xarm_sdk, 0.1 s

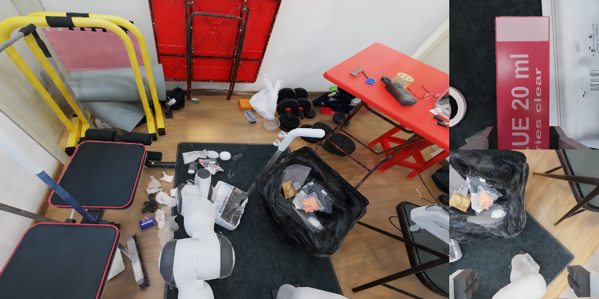R 152 -472 694, 0 0 -100, -76 -64 0, 78. L 596 171 105, -4 4 -100, -62 -78 0, 29. Camera 177 237 1203, 56 -21 -80, -17 -98 13
right.set_servo_cartesian([151.8, -471.6, 694.0, 179.9, -0.2, -49.9])
right.set_gripper_position(850)
left.set_servo_cartesian([595.9, 170.5, 105.5, -179.8, 3.4, -38.5])
left.set_gripper_position(313)

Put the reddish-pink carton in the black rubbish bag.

right.set_servo_cartesian([151.5, -471.7, 694.1, 179.9, -0.1, -49.9])
left.set_servo_cartesian([596.3, 169.4, 105.0, -180.0, 2.8, -38.3])
left.set_gripper_position(344)
